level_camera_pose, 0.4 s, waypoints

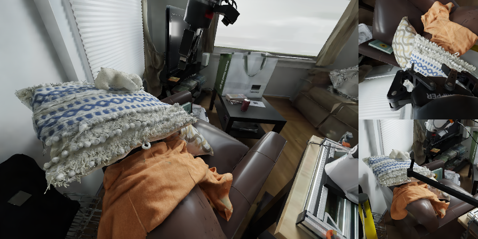R 27 122 475, -19 98 5, -28 -1 -96, 89. Camera 716, 4 58 81, 100 -7 0
R507530369481598505472499404089

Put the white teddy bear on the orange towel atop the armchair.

R461531379458590513505517401089
